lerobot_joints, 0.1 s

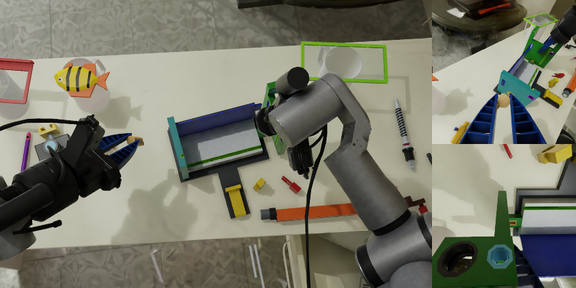R joints -51 -18 26 -74 -29 86 108, 497 -90 90, 24 7 -97, -29 96 0, 14. L joints -33 88 -63 -113 39 -5 52, 413 200 182, 59 -62 -51, -64 -75 18, 18. Camera 138 31 1125, 28 1 -96, 2 -100 0
{"right_j1.pos": -51.3, "right_j2.pos": -18.3, "right_j3.pos": 26.5, "right_j4.pos": -74.3, "right_j5.pos": -29.5, "right_j6.pos": 86.4, "right_j7.pos": 108.0, "right_grip.pos": 14, "left_j1.pos": -32.6, "left_j2.pos": 87.8, "left_j3.pos": -63.2, "left_j4.pos": -113.2, "left_j5.pos": 39.3, "left_j6.pos": -5.3, "left_j7.pos": 51.6, "left_grip.pos": 17}

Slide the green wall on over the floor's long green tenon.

{"right_j1.pos": -51.1, "right_j2.pos": -17.6, "right_j3.pos": 26.5, "right_j4.pos": -74.8, "right_j5.pos": -29.1, "right_j6.pos": 86.6, "right_j7.pos": 108.7, "right_grip.pos": 0, "left_j1.pos": -32.6, "left_j2.pos": 87.8, "left_j3.pos": -63.2, "left_j4.pos": -113.2, "left_j5.pos": 39.3, "left_j6.pos": -5.3, "left_j7.pos": 51.6, "left_grip.pos": 2}
